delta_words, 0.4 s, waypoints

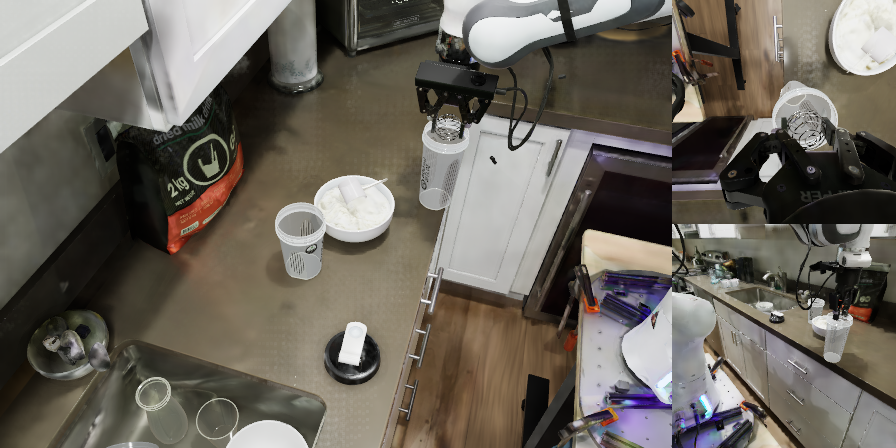R 219 646 872, 1 100 1, -94 0 34, 51. Camera 836, 0 72 69, 100 0 0

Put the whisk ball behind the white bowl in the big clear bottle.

R left 1 down 16 near 3 tipnear 1 close 40
